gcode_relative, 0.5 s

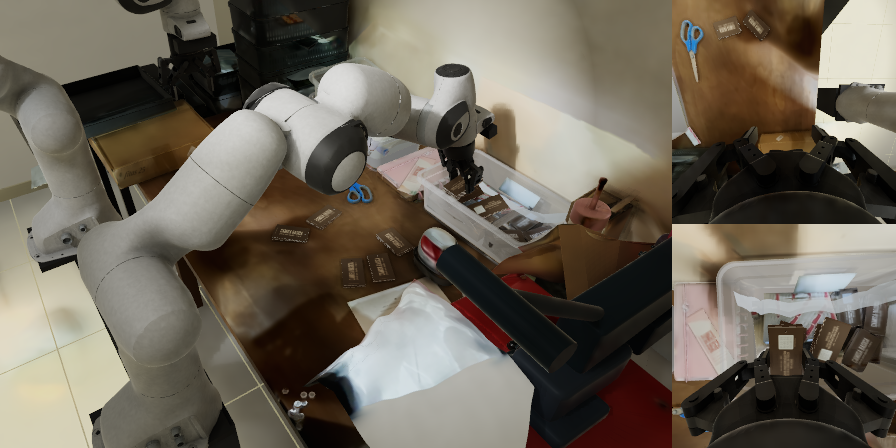R 809 -168 110, 26 -2 -96, -2 -100 2, 47. L 324 303 295, -3 0 -100, -100 -1 3, 85. Camera -43 -869 886, 42 63 -65, 83 -56 0

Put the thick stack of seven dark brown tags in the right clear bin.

T1 G91 G1 X0.3 Y0.0 Z-15.8 A0.1 B-0.2 C0.1 S6.8
